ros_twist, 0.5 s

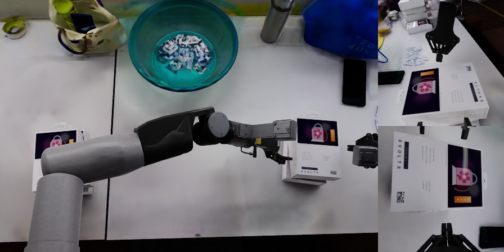R 367 -454 150, 36 37 -85, 93 -11 35, 0. L 383 -282 148, -1 -83 -55, -98 11 -14, 70. Camera 147 -9 1021, 32 -1 -95, -2 -100 0

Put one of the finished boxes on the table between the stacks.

right_twist: {linear: {x: 0.001, y: 0.010, z: -0.035}, angular: {x: 0.00, y: 0.00, z: 0.00}}
right_gripper: {position: 0.000}
left_twist: {linear: {x: -0.001, y: -0.019, z: -0.036}, angular: {x: 0.00, y: 0.00, z: 0.00}}
left_gripper: {position: 0.070}
